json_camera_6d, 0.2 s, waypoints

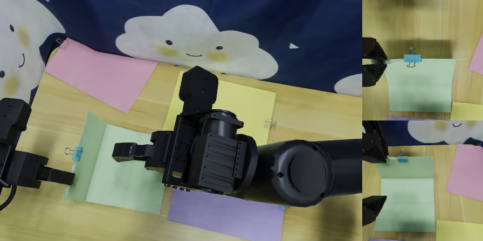R -88 75 552, -55 15 82, 82 31 49, 60. L -253 127 624, 19 31 93, 96 12 -23, 9. Camera 793, 0 -29 -96
{"right": {"position": [-0.088, 0.075, 0.552], "rotation": [0.182, -0.939, 0.293, 0.817, 0.310, 0.487], "gripper": 0.060}, "left": {"position": [-0.253, 0.127, 0.624], "rotation": [0.184, -0.944, 0.275, 0.965, 0.120, -0.235], "gripper": 0.009}}

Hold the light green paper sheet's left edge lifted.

{"right": {"position": [-0.088, 0.075, 0.552], "rotation": [0.182, -0.939, 0.293, 0.817, 0.310, 0.487], "gripper": 0.060}, "left": {"position": [-0.281, 0.129, 0.643], "rotation": [0.175, -0.943, 0.283, 0.972, 0.121, -0.199], "gripper": 0.000}}
